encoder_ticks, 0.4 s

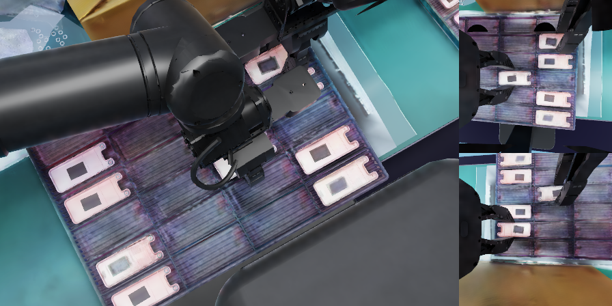R joints -107 -46 122 -126 -66 63 19, 354 -179 32, 0 0 -100, 100 0 0, 43. L joints -97 10 -108 -109 122 68 33, 243 -32 31, 1 0 -100, -100 -3 -1, 50. Camera 154 35 755, 14 -8 -99, -49 -87 0
830,1527,3431,612,1300,2769,2269,43,943,2160,815,811,3433,2826,2424,50

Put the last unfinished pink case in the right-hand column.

845,1531,3431,622,1298,2767,2257,58,955,2158,809,814,3424,2822,2424,33
